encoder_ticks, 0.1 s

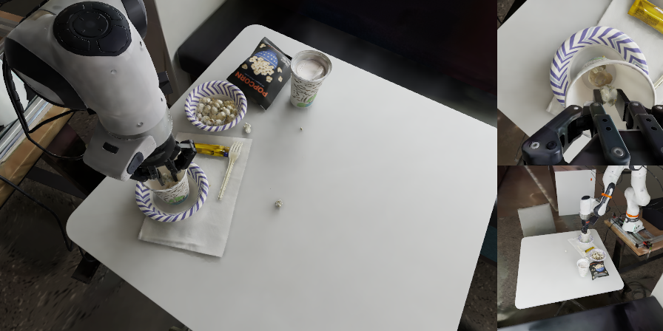R joints 6 12 -9 -142 4 154 42, 473 -25 97, 0 0 -100, 74 67 0, 22. Camera 712 -207 653, -17 42 -89, 92 38 1
2119,2181,1950,429,2093,3795,2521,22

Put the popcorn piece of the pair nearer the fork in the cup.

2118,2182,1952,426,2088,3801,2524,23
